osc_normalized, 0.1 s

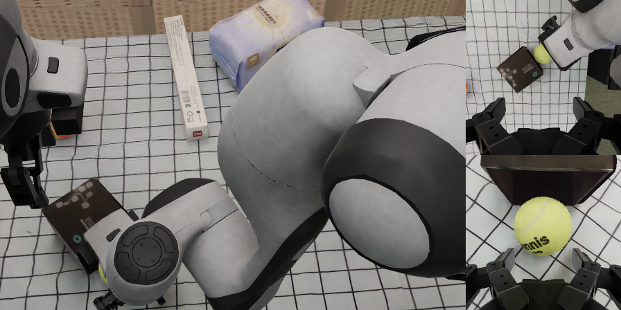R 296 181 27, 28 19 -94, 62 -79 3, 73. L 336 258 307, 0 1 -100, -100 -4 0, 85. Camera -70 37 914, 57 -2 -82, -4 -100 0

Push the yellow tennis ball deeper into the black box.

[0.009, 0.004, 0.000, 0.001, -0.001, -0.007, 0.07, 0.000, 0.000, 0.000, 0.000, 0.000, 0.000, -1.00]
